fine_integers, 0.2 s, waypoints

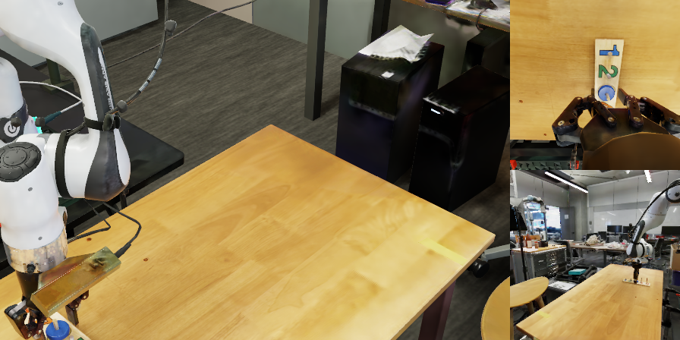R 443 -170 22, -1 0 -100, 6 -100 0, 55. Camera 1215 -488 898, -57 58 -58, 71 70 0
44306,-17010,2162,-31357,-1020,83,5476

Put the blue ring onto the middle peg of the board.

44359,-16992,2284,-31365,-937,60,6339
